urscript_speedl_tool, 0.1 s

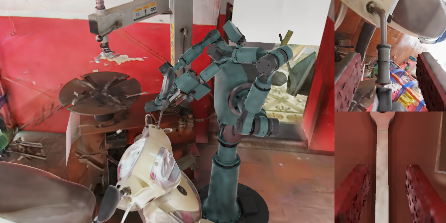R -92 1483 2169, -20 82 54, 93 -1 36, 23. L 36 894 1389, -71 70 -3, -63 -66 -40, 36. Camera 1334, 0 56 83, 100 0 0

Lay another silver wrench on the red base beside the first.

speedl(in_tool([0.000, 0.000, 0.000, 0.00, 0.00, 0.00]), a=5) # right
rq_move(192) # right
speedl(in_tool([0.000, 0.000, 0.000, 0.00, 0.00, 0.00]), a=5) # left
rq_move(149) # left
